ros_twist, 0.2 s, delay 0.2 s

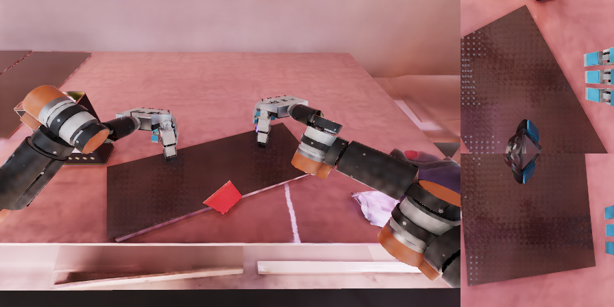R 705 -135 71, -30 -1 -95, -90 33 28, 142, tips -103 -34 149, -163 -200 127, -136 -220 124, -106 -238 122. L 623 204 83, -36 2 -93, 86 39 -32, 106, tips -103 46 145, -134 170 142, -106 187 141, -75 199 139. Base. Head 0 47. Camera 128 1 603, 68 -1 -73, -1 -100 1

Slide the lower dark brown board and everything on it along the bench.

right_twist: {linear: {x: 0.007, y: 0.008, z: -0.045}, angular: {x: 0.00, y: 0.00, z: 0.00}}
right_gripper: {position: 0.142}
right_thumb: {thumb_x: 0.000, thumb_y: 0.000, thumb_z: 0.000}
right_index: {index_x: 0.000, index_y: 0.000, index_z: 0.000}
right_middle: {middle_x: 0.000, middle_y: 0.000, middle_z: 0.000}
right_ring: {ring_x: 0.000, ring_y: 0.000, ring_z: 0.000}
left_twist: {linear: {x: -0.008, y: 0.011, z: -0.051}, angular: {x: 0.00, y: 0.00, z: 0.00}}
left_gripper: {position: 0.107}
left_thumb: {thumb_x: 0.000, thumb_y: 0.000, thumb_z: 0.000}
left_index: {index_x: 0.000, index_y: 0.000, index_z: 0.000}
left_middle: {middle_x: -0.003, middle_y: 0.005, middle_z: -0.001}
left_ring: {ring_x: 0.000, ring_y: 0.000, ring_z: 0.000}
cmd_vel: {linear: {x: 0.000, y: 0.000}, angular: {z: 0.00}}
head: {pan: 0.00, tilt: 0.00}
